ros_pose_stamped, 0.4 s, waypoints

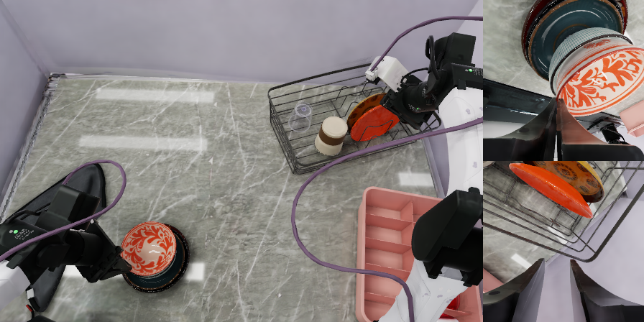R 502 -407 203, 53 8 -84, 74 -52 42, 30. L 159 193 113, 21 -21 -96, 68 -67 29, 4. Camera 4 -38 827, 49 0 -87, 3 -100 2
right_pose: {position: {x: 0.5019, y: -0.4067, z: 0.2032}, orientation: {x: 0.831, y: 0.479, z: 0.262, w: 0.101}}
right_gripper: {position: 0.0299}
left_pose: {position: {x: 0.1592, y: 0.1927, z: 0.1127}, orientation: {x: 0.912, y: 0.382, z: 0.055, w: 0.138}}
left_gripper: {position: 0.0038}

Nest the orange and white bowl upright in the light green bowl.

right_pose: {position: {x: 0.4793, y: -0.3900, z: 0.1861}, orientation: {x: 0.963, y: 0.175, z: 0.198, w: 0.057}}
right_gripper: {position: 0.0298}
left_pose: {position: {x: 0.1571, y: 0.1947, z: 0.1072}, orientation: {x: 0.912, y: 0.384, z: 0.048, w: 0.134}}
left_gripper: {position: 0.0000}
